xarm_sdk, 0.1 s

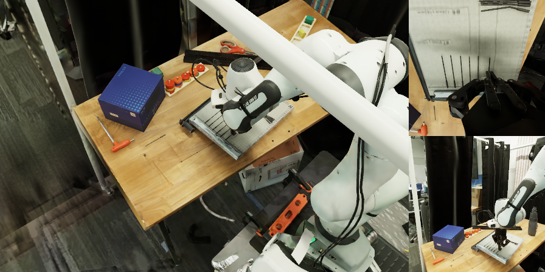R 460 -37 64, 0 0 -100, -100 -3 0, 2. Camera -41 552 1234, 40 -36 -84, -67 -74 -1
arm.set_servo_cartesian([459.6, -36.6, 63.7, -179.9, 0.0, -88.0])
arm.set_gripper_position(17)

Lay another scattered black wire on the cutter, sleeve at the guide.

arm.set_servo_cartesian([463.2, -38.9, 63.0, -179.9, -0.2, -87.7])
arm.set_gripper_position(0)
